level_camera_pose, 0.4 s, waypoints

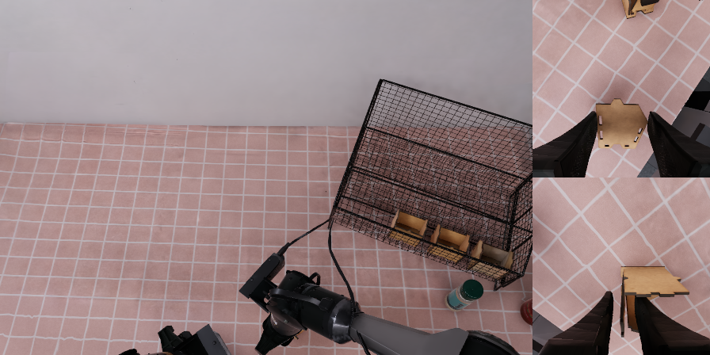R 38 887 166, 0 100 0, 65 0 76, 21. L -101 878 103, 32 93 21, 55 0 -83, 50. Camera 939, 0 88 47, 100 -1 0
R509722291500600500565500576021 L475719276532593521555500417050

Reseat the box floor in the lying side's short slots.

R509722291500600500565500576000 L475719276532593521555500417040
